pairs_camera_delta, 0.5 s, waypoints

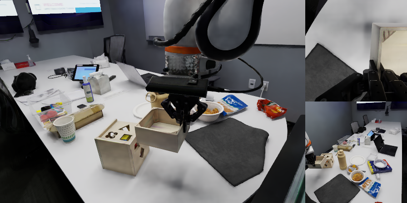R 91 77 520, 8 91 41, -90 -12 42, 6. Camera 495, -9 -90 -42

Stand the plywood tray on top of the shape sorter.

position x=-120 y=-31 z=+49 rotation rx=+0.0 ry=-3.2 rz=-2.7 grip=-6
